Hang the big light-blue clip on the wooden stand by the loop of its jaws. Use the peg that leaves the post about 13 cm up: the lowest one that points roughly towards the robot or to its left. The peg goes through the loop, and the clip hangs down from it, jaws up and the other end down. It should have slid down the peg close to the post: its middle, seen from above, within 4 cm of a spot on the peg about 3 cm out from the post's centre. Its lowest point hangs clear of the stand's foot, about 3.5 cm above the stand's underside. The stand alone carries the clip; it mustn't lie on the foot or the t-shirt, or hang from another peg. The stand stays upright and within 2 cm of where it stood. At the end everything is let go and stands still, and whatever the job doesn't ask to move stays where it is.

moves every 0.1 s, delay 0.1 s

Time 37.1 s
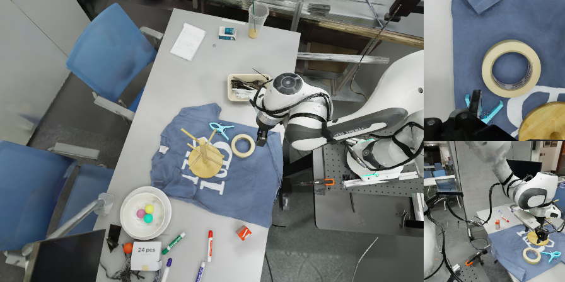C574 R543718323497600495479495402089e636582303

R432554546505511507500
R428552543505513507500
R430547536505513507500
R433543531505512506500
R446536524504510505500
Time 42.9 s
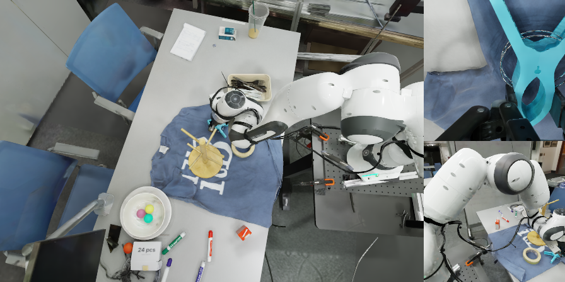C574 R499756349473595514458501409034e595618308

R542435486510509515490
R546442475507508512490
R539460476503506506490
R530476483500505503490
R521487492499504501490
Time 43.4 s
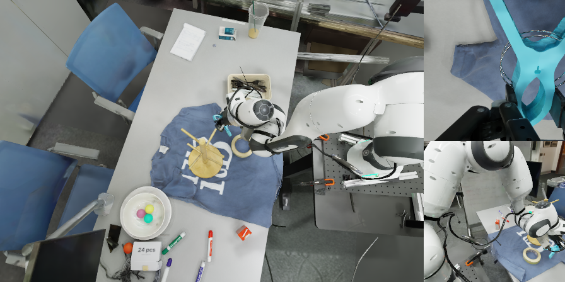C574 R508739344461588526452505413034e601606297

R515493499499503501490
R512495501499503500490
R510495499
R508495497
R505495496
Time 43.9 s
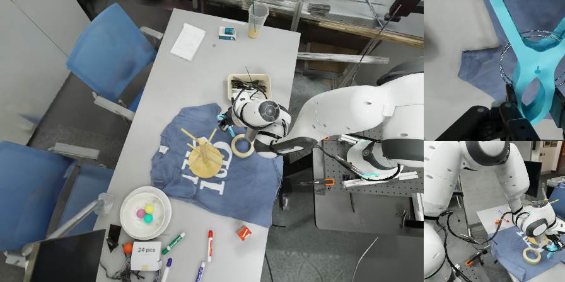C574 R511738345461588527449504414034e604603295

R503497496
R501499498
hold
R499502501
R499502501
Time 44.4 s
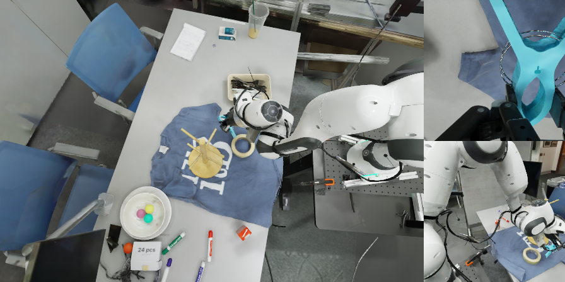C574 R512737343461588526449503414034e605602295

R499502501
R499502501
R499502501
R499502501
R499502501
R499502501
R499502501
R499502501
R499501501
R498501501
R498501501
R498501501
R506490492502501503490
R513478482504502506490
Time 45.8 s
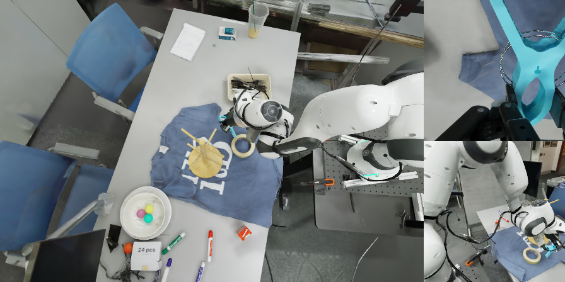C574 R512737344462588527449504414034e606601291

R525464463506502509490
R537453444506502511490
R544448428505502512490
R547448420504502512490
R545455417504502513490
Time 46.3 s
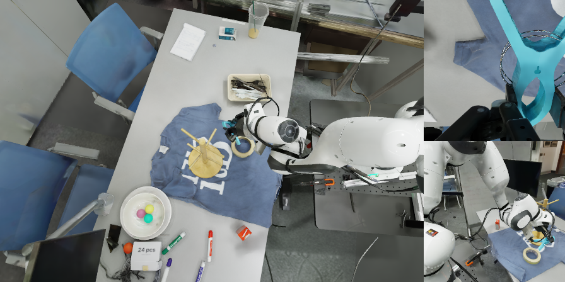C574 R518723326452581535447506415033e617598271

R541460418505502513490e579499418
R532469417506501514490e577519412
R521476418508501516490e580541405
R503491424511502518490
R486502433514502520490
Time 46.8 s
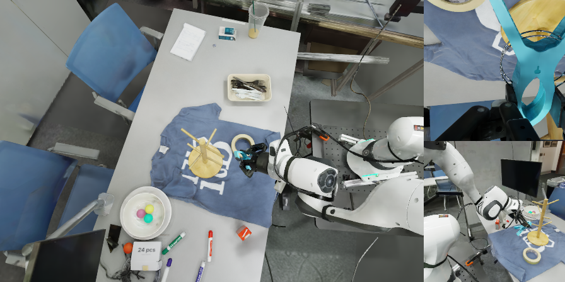C574 R527714289441572535448500414033e641603243

R469513456516503521490
R456521474516503522490e524642426
R456523496515503520490
R460523509513503517490e499619467
R471516513510501512490
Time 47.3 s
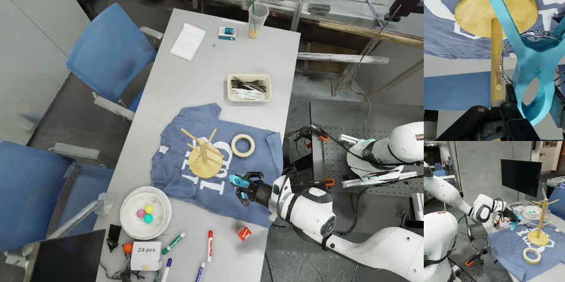C574 R518720274429553546446500416033e654634220

R481507513506501508490
R488500510503501505490
R493495506500501503490
R496494504
R498493505
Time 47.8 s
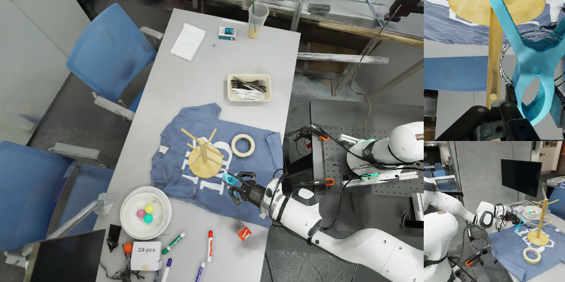C574 R514724276426545549446503416033e654651216

R499494505
R499496504
R500498502
hold
hold
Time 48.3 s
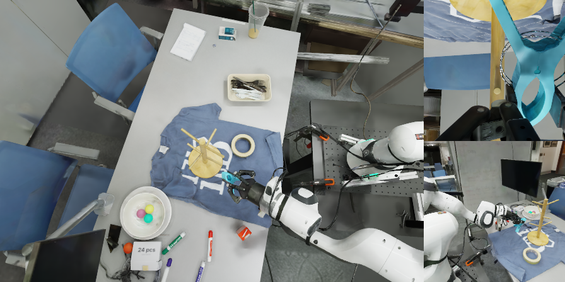C574 R513722278426545550445501416033e653651216

R501500498
R501500498
R501500498
hold
hold
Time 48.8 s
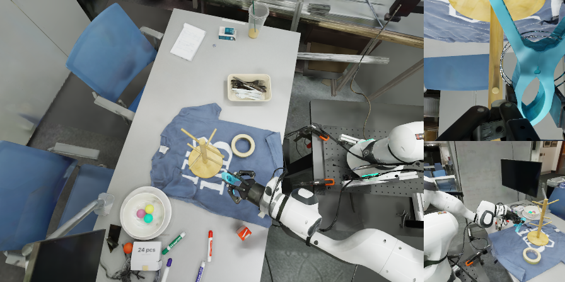C574 R513722277426546549446501416033e653650216

hold
R502501502
R502501501
R502501501
hold
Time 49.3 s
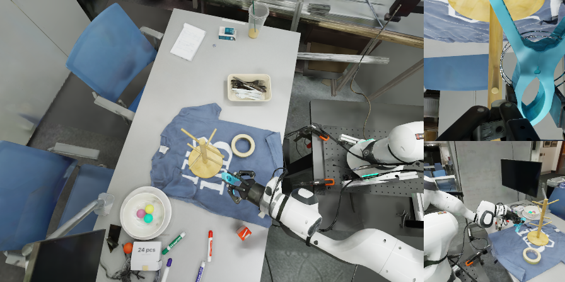C574 R513722277426546549446501416033e653650216

hold
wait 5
R502497505501500503490
R503495511503500505490
R504494518505500507490
R503494521506500509490
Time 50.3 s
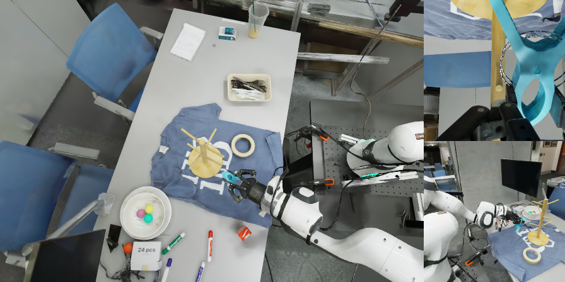C574 R514721279424543549446501416033e653651216

R499495521506500509490
R495497520505500509490
R491499517504501507490
R489500514503501506490e493528501
R487501511502501505490
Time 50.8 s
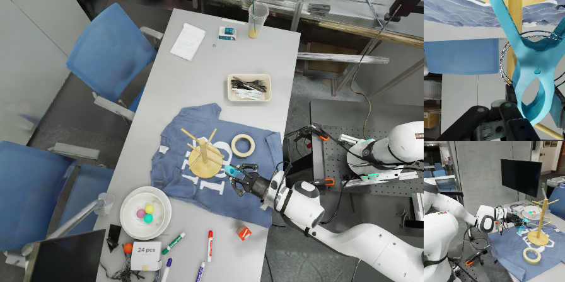C574 R515720286422536552445502416033e652654216

R485503507501500504490
R483505506502499503490
R483505506501499503490
R483505506502499503490
R483505505e487516503
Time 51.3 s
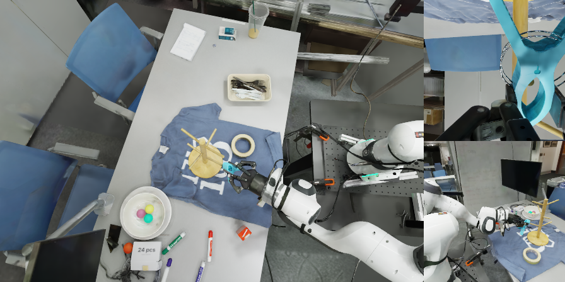C574 R513721288422534552445501417033e649656217

R484505504
R485505503
R487504502
R489504502
R490503501
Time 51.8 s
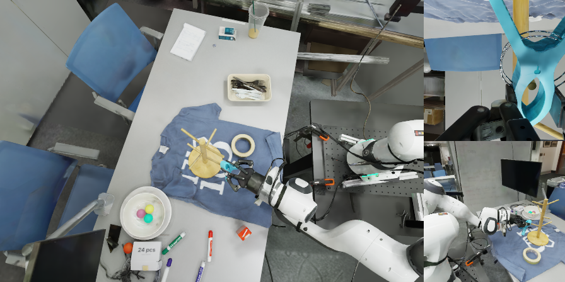C574 R511722289422534552445500417033e646657217

R491503501
R491503501
R491503501
R492503501
R494502501
R496500501
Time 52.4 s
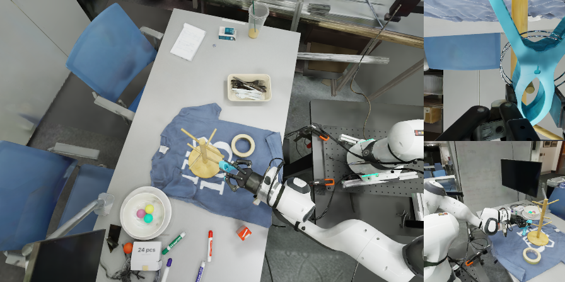C574 R509723289421533552446502416033e645659218

R498499500
R500498499
R501497499
R501497499
R501498499
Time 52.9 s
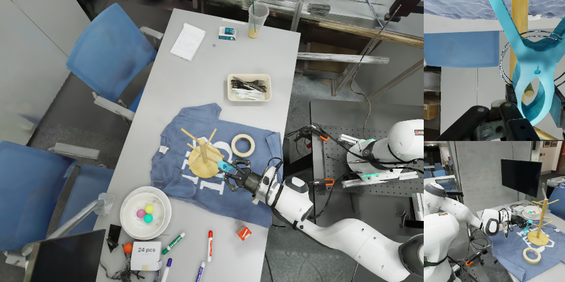C574 R509723289420531552446502416033e644661218

R502499499
R502500499
R502500499
R502500499
R502500499
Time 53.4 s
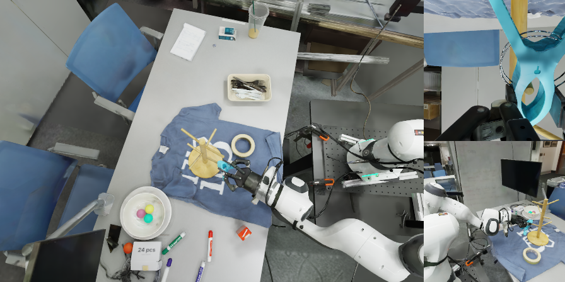C574 R508722289420531552446501416033e644661218

R502500499
R502500499
R502500500
R502500501
R502500501
R502500502
